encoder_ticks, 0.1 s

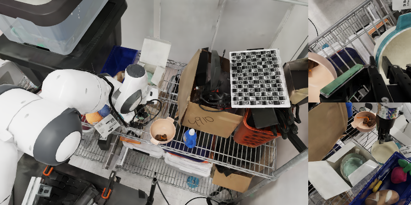R joints -9 47 0 -99 5 147 17, 658 -91 57, 3 5 -100, 49 87 6, 18. Camera 158 -366 1038, 51 20 -84, 37 -93 1
1945,2578,2053,917,2102,3726,2243,18

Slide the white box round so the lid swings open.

1948,2553,2050,905,2100,3712,2248,18
